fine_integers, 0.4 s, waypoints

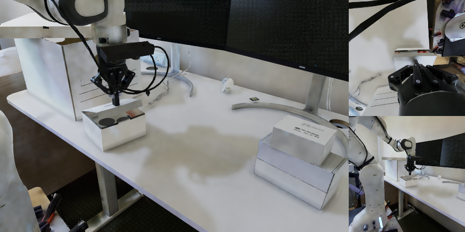R 352 123 129, -2 -1 -100, -100 9 2, 0. Camera -13 -528 472, 59 65 -48, 74 -67 0
35208,12331,12900,21008,-23052,-177,7

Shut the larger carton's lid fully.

35409,11607,8656,21543,-22834,-28,0
